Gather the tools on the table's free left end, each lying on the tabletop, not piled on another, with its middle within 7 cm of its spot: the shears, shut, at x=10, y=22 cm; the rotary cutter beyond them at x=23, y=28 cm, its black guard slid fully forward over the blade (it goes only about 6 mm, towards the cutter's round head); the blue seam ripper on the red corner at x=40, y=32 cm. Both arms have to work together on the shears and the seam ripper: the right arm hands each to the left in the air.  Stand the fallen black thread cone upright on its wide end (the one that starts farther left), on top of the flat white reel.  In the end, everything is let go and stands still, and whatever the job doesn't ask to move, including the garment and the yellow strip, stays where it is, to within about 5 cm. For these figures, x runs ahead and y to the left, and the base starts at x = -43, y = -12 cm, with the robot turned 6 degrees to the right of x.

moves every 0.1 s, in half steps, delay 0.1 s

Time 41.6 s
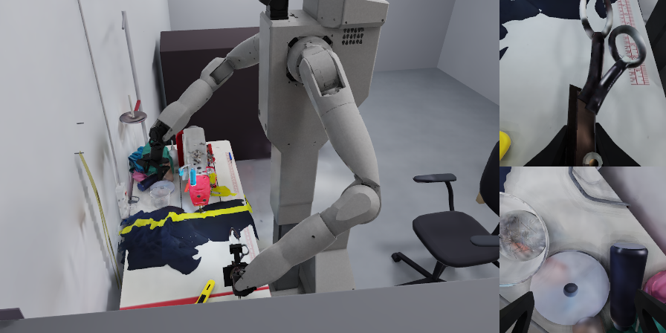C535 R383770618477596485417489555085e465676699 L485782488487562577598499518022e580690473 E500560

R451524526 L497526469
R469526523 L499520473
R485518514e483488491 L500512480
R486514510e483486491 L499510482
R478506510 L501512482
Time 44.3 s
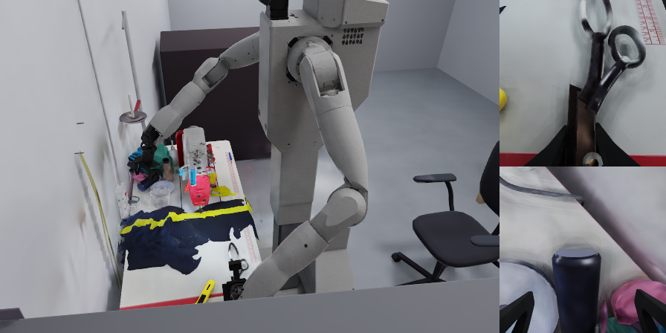C535 R370780628473595486418486556085e458673693 L485792480487562577598498518022e572694476 E500560

L500510500
L500510502
L498512502
L500500500500500500490
L500500500
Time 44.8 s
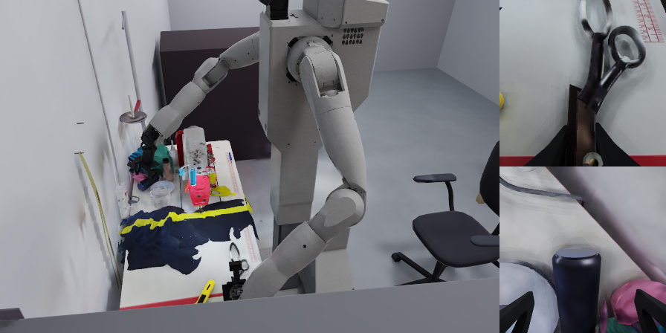C535 R370779627473595486418486556085e458673693 L485792480488562578599499516022e571695476 E500560

hold
L502504502
R500508498500500500483 L502504502
R501516496500500500483 L502504502
R502526490500500500490 L502504502
R506530491
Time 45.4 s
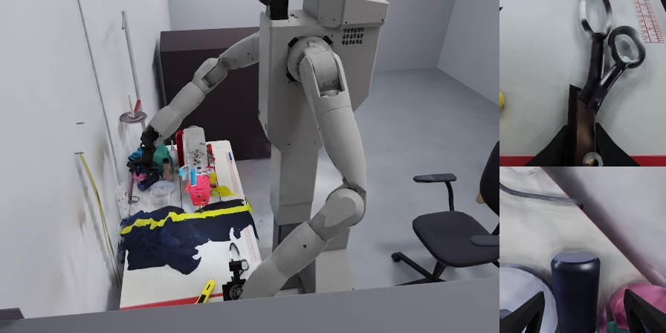C535 R369780627473595485419485556067e458674691 L485792480488562578599499517022e571695476 E500560

R508528491
R507524495
R502520500
R502520502
R504520503
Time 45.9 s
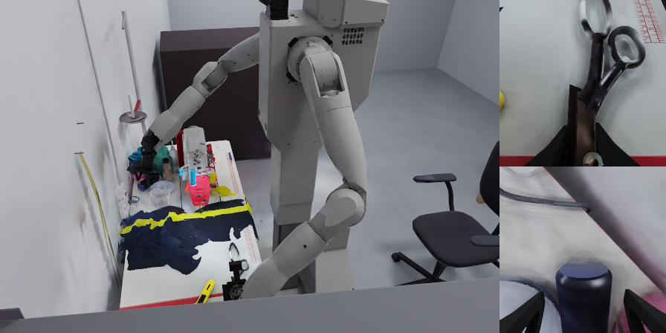C535 R369785625473595485419486557067e458676688 L485792480487562578599499517022e571695476 E500560

R504518503
R506518501
R504512501
R504506503
R502504502
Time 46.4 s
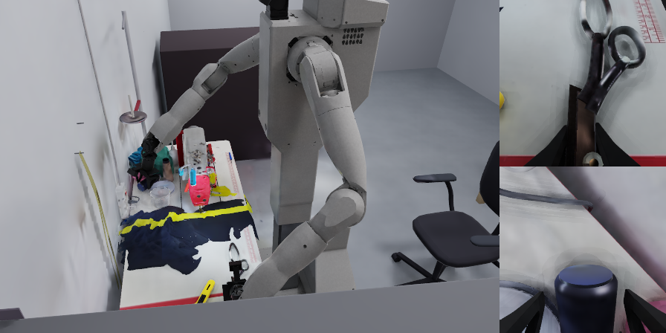C535 R369788625473595485419486557067e458678686 L485792480487562578599499517022e571695476 E500560

R501504504
R501502504
R504502503
R504502503
R501502504
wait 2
R498500502500500500466 L500498498500500500529
R495500505500500500466 L500496500500500500529
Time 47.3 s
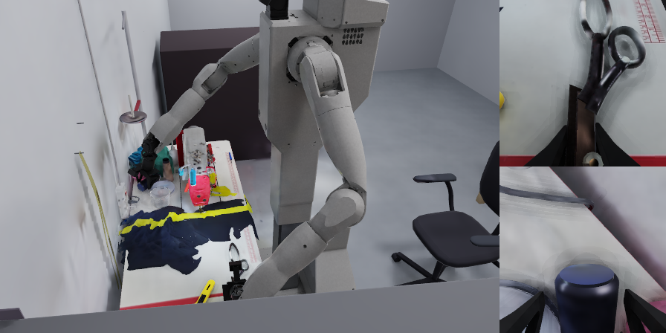C535 R369788625473595485419486556061e458678686 L485792480487562578599499517023e571695476 E500560

R495500503500500500478 L502498500500500500525
R495500503500500500487 L506500501500504498506
R497500504502500500487 L508502499
R497502504502500500487 L508500501
L506500499
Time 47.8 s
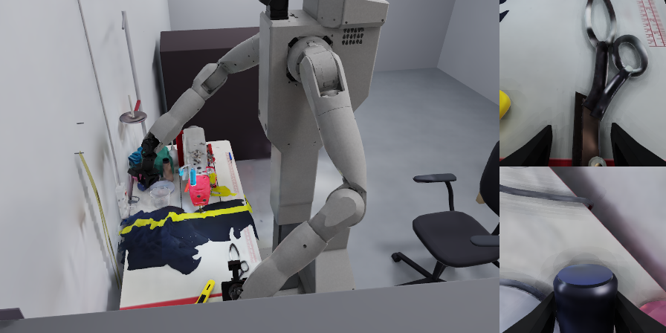C535 R369788625473595485419486556046e458678686 L484792480486561578598500518049e571695476 E500560

L506502499
L504502499
hold
hold
R498498502 L500486500500500500523
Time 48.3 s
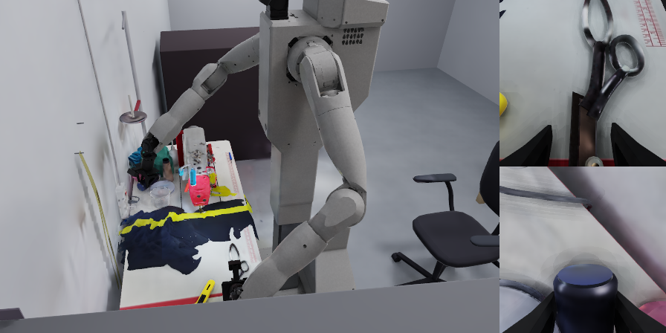C535 R369788625473595485418486556046e458677686 L484792480487561578598499517049e571695476 E500560

R496496501 L498472498500500500523
R493492505 L504450503500502500513
R493488507 L506436503
R493480505 L511432516501502506500
R491472503 L519438530500502510500
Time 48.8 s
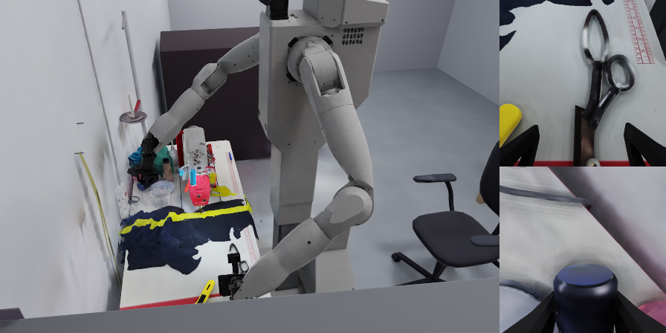C535 R368788626473595485418486556046e458677686 L484781481487561578599500517071e577690473 E500560

R489466502 L528448546499502514500
R492462497 L535454555501504514500
R494458477 L536456559501506514500
R493454460 L532456557501506514500
R497454451491500503490 L529454554501504516500
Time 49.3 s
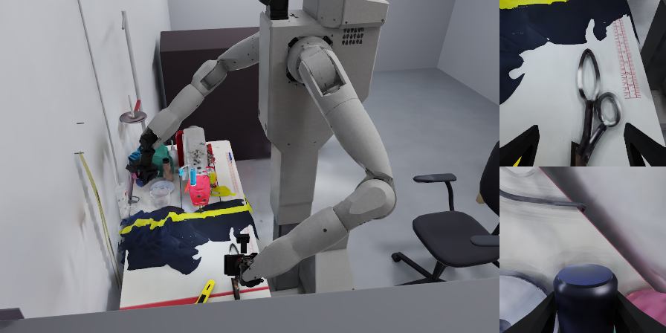C535 R368781625474596487418485556046e457675689 L488768491480558579598513516071e591682470 E500560

R502452445487500506490 L527452552501504516500
R508450455478502508490 L529452556501504516500
R510448469474504510490 L530454558501506514500
R515454484472504511490e527492554 L528452556503504515500
R519456485472504511490 L528452558503504517500
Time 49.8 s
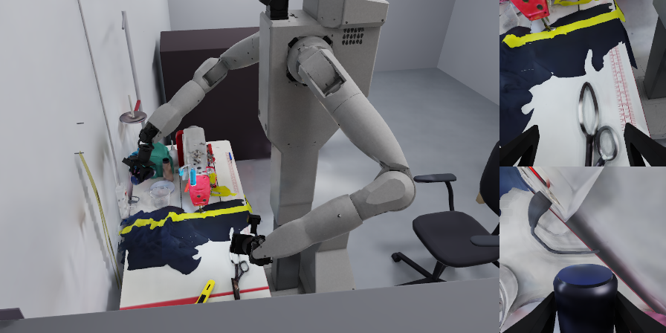C535 R368768611467590472420489558046e459673693 L492755502473555579595527513071e603676472 E500560

R516450481470504511490 L528452558503504517500
R515448474470506511490 L528452558503504517500e555500547
R516448477468506508490 L526450556503502517500e555506555
R520448477468508506490 L524450557503502517500
R519452487469510502490 L526452560503502517500
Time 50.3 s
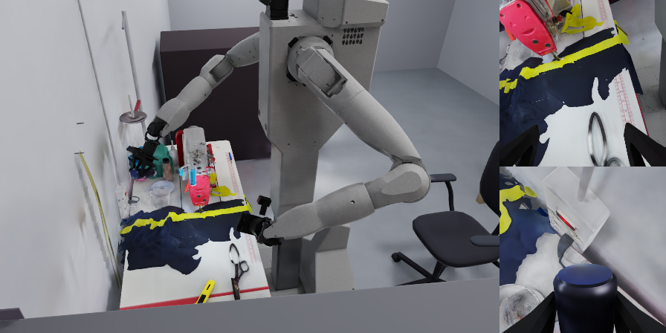C535 R371756605457576452423497563046e465673703 L497742514467550580590542511071e615675480 E500560

R520452489469510501490 L524452557501502516500e549508564
R520454491470512497490 L517448554501502518500e546514571
R519454495470514495490e538514525 L516446560505502519500
R519456497471514493490e538516523 L505448560504502521500
R522464500472516489490 L499452559502504521500e522522567
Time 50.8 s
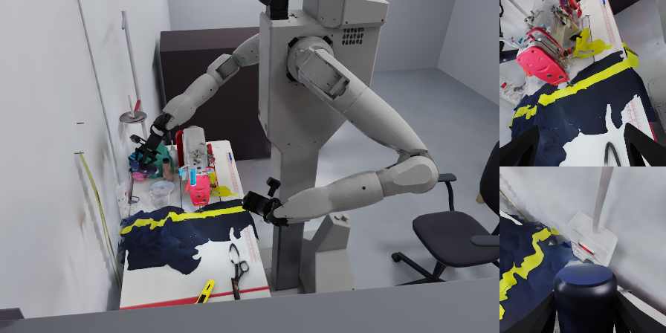C535 R375744602452562438430515570046e473675710 L501730527462544581583555509071e625677494 E500560

R526472505474516485490 L484452556502504521500e508536567
R524468504474514487490 L470450555502502523500
R517460505474514489490 L456456551502502523500
R515458505476516487490 L450460550502502521500
R515458505476516487490 L443466545502502521500
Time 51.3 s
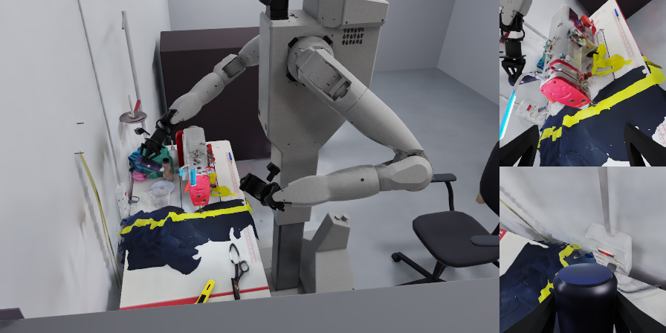C535 R380737602451553431442539572046e480677714 L495720540458537583573568507071e625684506 E500560

R518460503474514487490 L438468539502502521500
R518460503474516487490 L436470541500504520500
R519464506474516487490e534512514 L436468539500502520500
R520462502474514487490e536512513 L436468539502502521500e447540500
R522466502472514487490 L438468539502502521500e447534492
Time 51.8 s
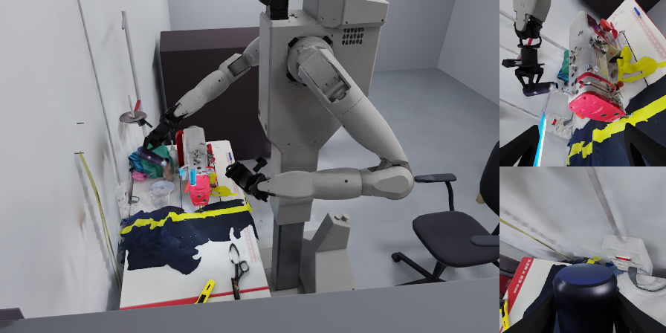C535 R383726603446543428458560568046e486678718 L481714550454529584561579506071e614695511 E500560

R524470500474514485490 L440474538499504518500
R520464504474516487490 L439476534499504518500
R517460505474516487490 L437472535503502519500
R518458503474516487490 L438470541503502519500e440530493
R520460504476516487490 L438470539502502521500e438524483
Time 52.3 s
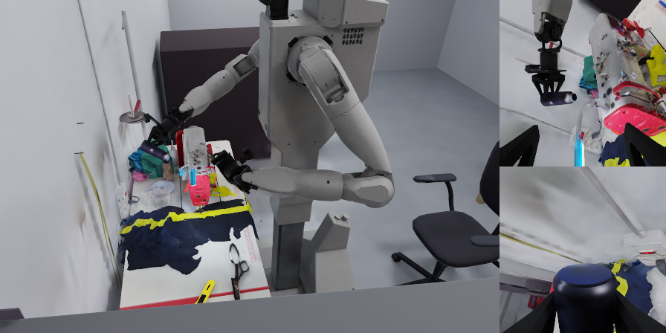C535 R388718603441533427475579556046e493679721 L467707560453521586548587506071e601704512 E500560

R520460504474514489490 L441476534499504518500
R520462504474514487490 L438476529499502518500
R520464504474514487490 L436470537503502519500e431526498
R518460501474514487490e537520499 L441468546503504519500e431520489
R518458503474516487490e542526495 L441474536499504518500
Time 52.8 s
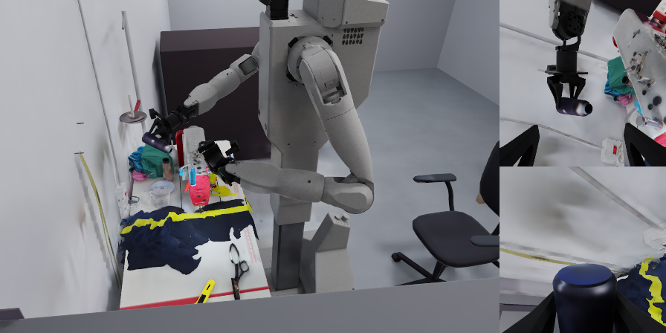C535 R392707604434523429491592538046e499681723 L452701573453511588533594506071e584711512 E500560

R522464500472516487490 L436474529498500520500
R532470492472512485490 L436470537503502519500e426514493
R523470496476512487490 L445472543503504517500e429506477
R512466502479512490490e550544473 L453480526497502514500
R510468502483510493490e554554463 L453484510497498514500
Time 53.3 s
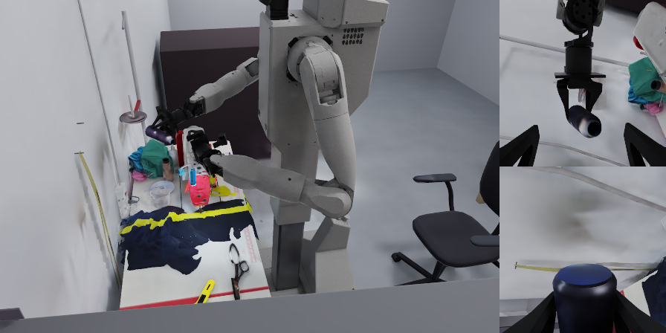C535 R395701605428518433505598521046e507685722 L440696580454505589521598505071e570714510 E500560

R513482494485506495490e547550464 L477488512501500506500e467494470
R525502484489502492490 L485492518501502504500e469490458
R516496493491504494490 L484496509499502506500
R504478501490504498490e534534468 L474492499499500508500
R499474504490504498490e538540460 L480490509e472492477
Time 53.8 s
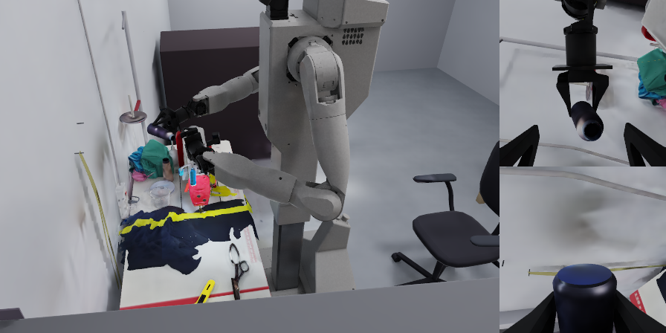C535 R397698604425516436510599512046e515693716 L434694583454503589514599504071e562713505 E500560

R507486495491504496490 L488490510e476488465
R519500485493500495490 L489496506497500504500
R509490497494502499490e530530467 L484494499499498506500
R501482504494504499490e534534457 L485494505e477492480
R503482496492504501490 L490494508e478490474
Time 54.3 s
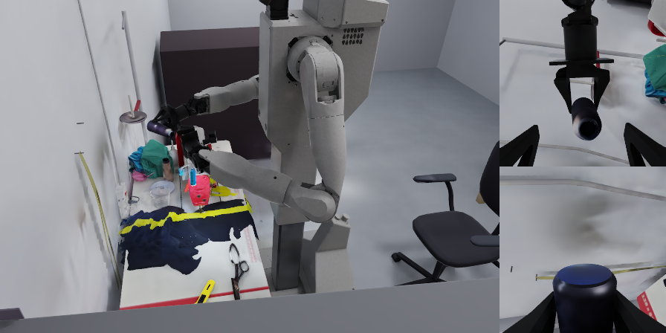C535 R396693607422513439512599506046e522700710 L430692585453500588511599506071e557712502 E500560

R511498486 L496498501
R505500497e508506491 L495498493
R497494504e505504495
R497492504
R500496500
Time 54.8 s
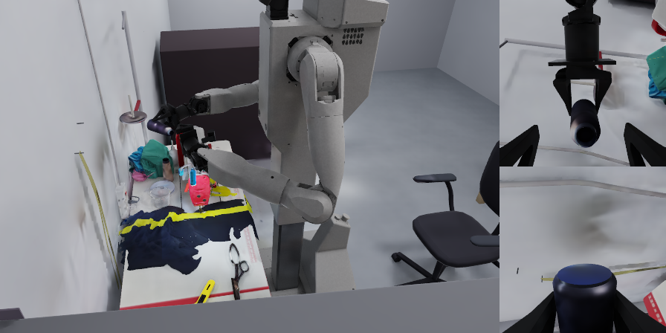C535 R398694604423514438513599505046e525703705 L430692586454501589511599505071e555711499 E500560

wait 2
L489502506
L477504514
L455504522
L448500531e436500507
L457500527500502502500e443496498
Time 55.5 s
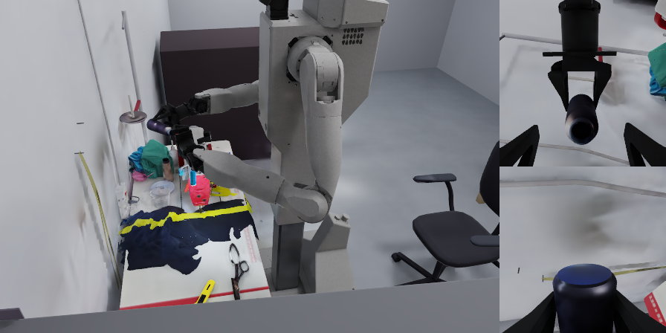C535 R398694604423513438513599505046e525703705 L424693588453500588511599506071e550712501 E500560

L464496518
L466500508
L473504515
L477498516e470496499
L483498515e471492491
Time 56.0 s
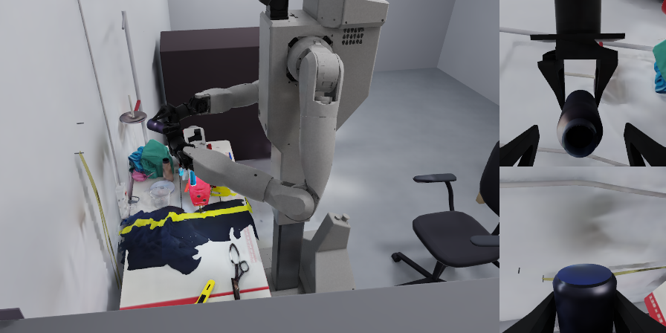C535 R398694605423513438513599505046e525703705 L416694592453500588511599505071e541711503 E500560

L484500509
L485502503
L487502506500500502500
L486500510
L490498508e481494491
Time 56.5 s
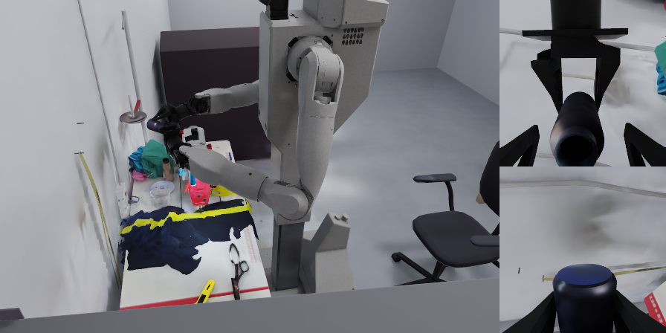C535 R398694605423513438513599505046e525703705 L412694594453501589510599505071e536710502 E500560

L495496507e486492487
hold
hold
hold
hold
L502500500500500500460
